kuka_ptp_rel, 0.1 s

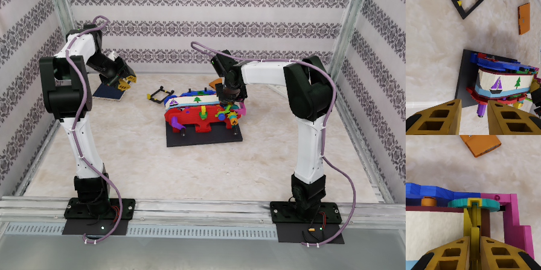R joints 36 103 77 -31 21 19, 401 -89 124, 62 1 -78, 14 -98 10, 7. L joints 7 96 87 -61 35 -22, 379 255 198, 35 -52 -78, 28 -73 62, 20. Camera -534 -14 820, 73 2 -69, 2 -100 0

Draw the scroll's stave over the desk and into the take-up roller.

R: PTP_REL {A1 -0.04, A2 0.09, A3 -0.10, A4 -0.29, A5 -0.46, A6 0.27}
R: GRIP(0.0)
